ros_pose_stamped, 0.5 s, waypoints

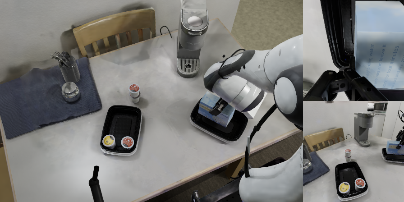R 438 -120 112, 26 16 -95, -48 88 1, 61. Camera -49 413 1159, 50 -25 -83, -45 -89 0
pose: {position: {x: 0.4385, y: -0.1195, z: 0.1121}, orientation: {x: -0.244, y: 0.957, z: 0.043, w: 0.148}}
gripper: {position: 0.0613}

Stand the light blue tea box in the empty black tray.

pose: {position: {x: 0.4184, y: -0.1275, z: 0.1141}, orientation: {x: -0.256, y: 0.951, z: 0.046, w: 0.166}}
gripper: {position: 0.0614}
